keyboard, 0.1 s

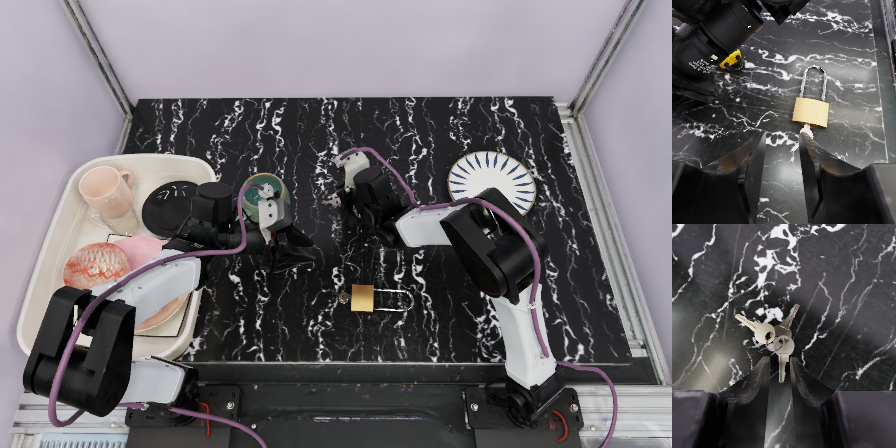R 9 938 614, -44 53 73, 86 0 52, 17. L -66 809 430, 96 24 12, 13 -4 -99, 30. Camera 962, -2 86 51, 100 2 0

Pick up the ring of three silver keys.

R> f1 s1 L> x1
